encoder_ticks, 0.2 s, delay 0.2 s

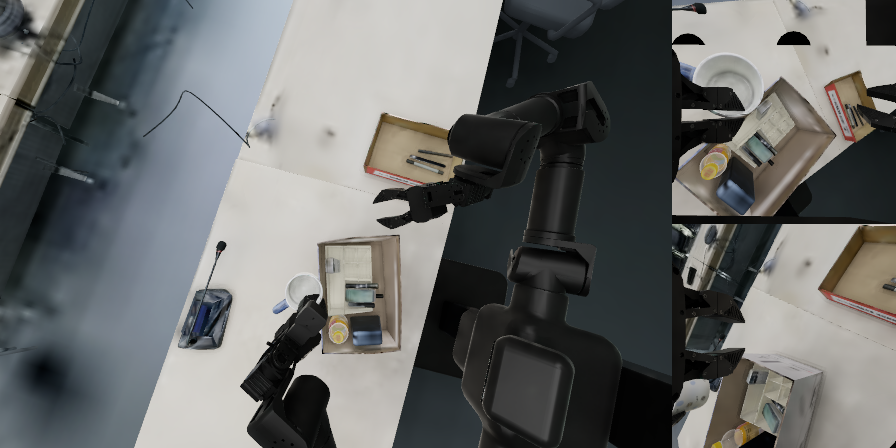R joints -159 -81 125 -119 20 -79 63, 369 -289 329, 53 12 -84, -47 87 -17, 41. L joints -101 25 -78 -83 24 36 -89, 470 -19 312, -12 -40 -91, -89 45 -7, 11. Camera 455 -139 1056, 2 -12 -99, -97 -25 1
235,1131,3467,690,2277,1146,2765,41,894,2337,1161,1099,2321,2454,1032,11

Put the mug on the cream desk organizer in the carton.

235,1131,3467,690,2277,1146,2765,42,872,2278,1120,905,2322,2460,1066,0
